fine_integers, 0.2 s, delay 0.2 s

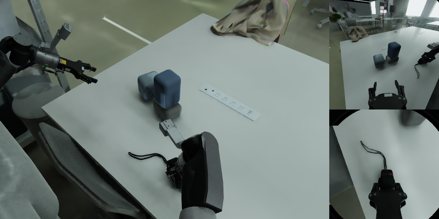R 437 -127 48, 11 33 -94, 95 -33 -1, 42. L 453 343 193, 69 -45 -57, -54 -84 3, 70. Camera 81 -425 853, 48 48 -73, 70 -71 0
43749,-12672,4754,-23674,-16843,-4148,4188,45339,34330,19299,24593,-6954,12773,7040

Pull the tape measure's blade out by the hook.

43646,-12548,5635,-23570,-16770,-4340,0,45339,34329,19299,24593,-6948,12774,5040
